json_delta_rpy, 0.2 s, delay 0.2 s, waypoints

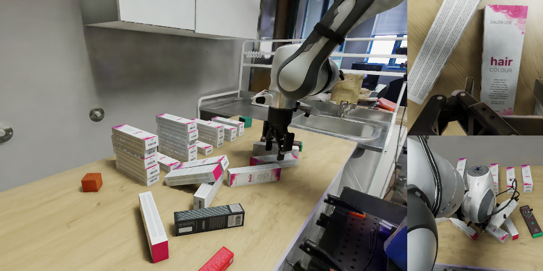R 399 -102 46, 0 -1 -100, -83 57 -1, 75. Camera 135 569 365, 62 -70 -35, -75 -66 2

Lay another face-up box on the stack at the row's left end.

{"arm": {"position": {"x": 4.8, "y": -0.3, "z": -31.4}, "rotation": {"roll": 0.6, "pitch": 0.4, "yaw": -0.3}, "grip": 0.81}}
